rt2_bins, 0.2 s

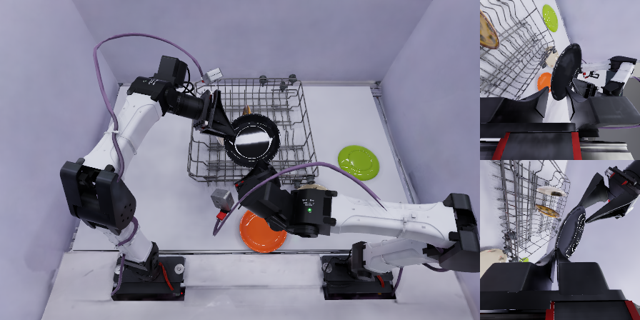R 218 -10 261, 83 33 -45, 36 28 89, 4. L 306 70 282, 3 -89 -45, -42 -42 80, 39. Camera -117 47 858, 50 -1 -86, -1 -100 1

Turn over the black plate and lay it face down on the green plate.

0 128 128 128 128 128 128 255 128 126 127 128 127 127 134
